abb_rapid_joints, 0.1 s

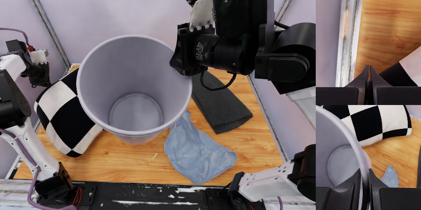R joints 56 78 115 -60 19 13, 227 -59 450, 75 55 -38, 56 -83 -9, 11. L joints 27 114 96 -37 9 17, 449 511 127, 58 11 -81, 14 -99 -3, 0. Camera -124 -25 712, 62 1 -78, 3 -100 1
T_ROB_R: MoveAbsJ [56.0,78.5,115.5,-60.2,18.6,12.7], vmax, fine, tool0;
T_ROB_R: g_MoveTo 10.8;
T_ROB_L: MoveAbsJ [27.0,114.5,96.5,-36.9,9.5,16.5], vmax, fine, tool0;
T_ROB_L: g_MoveTo 0.0;

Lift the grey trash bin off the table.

T_ROB_R: MoveAbsJ [50.6,77.9,119.2,-53.6,21.2,10.9], vmax, fine, tool0;
T_ROB_R: g_MoveTo 0.0;
T_ROB_L: MoveAbsJ [26.7,105.3,85.5,-39.2,9.8,15.8], vmax, fine, tool0;
